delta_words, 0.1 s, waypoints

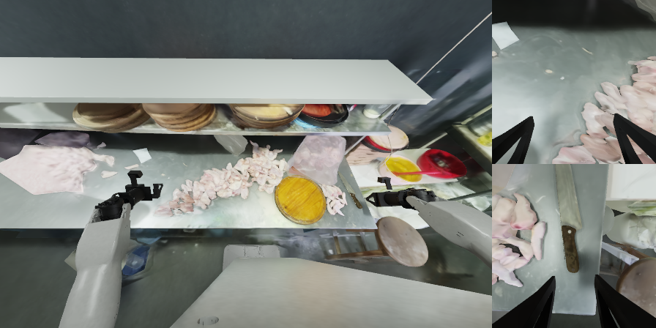R 669 708 220, -1 95 31, 100 -1 5, 43. L -460 639 261, -1 71 71, 100 1 0, 89. Base. Head 0 58. Camera 821, 1 85 52, 100 -1 0

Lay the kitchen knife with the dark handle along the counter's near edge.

R left 11 down 34 near 6 tipaway 0 open 1 L right 0 ccw 1 B500500500
